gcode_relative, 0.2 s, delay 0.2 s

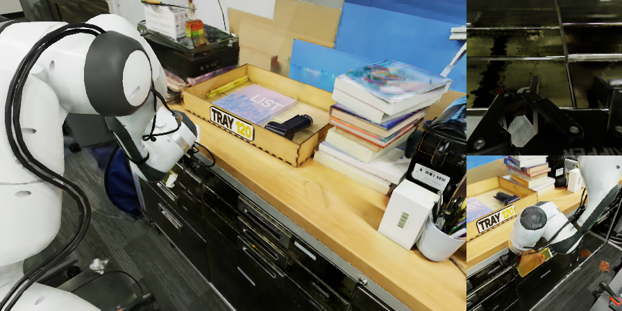R 543 364 -106, 47 -1 -88, 2 100 0, 70. Camera 85 -325 573, 53 60 -60, 75 -66 0

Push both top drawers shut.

G91 G1 X-40.1 Y-10.0 Z17.5 A0.0 B0.0 C0.0 S70.4
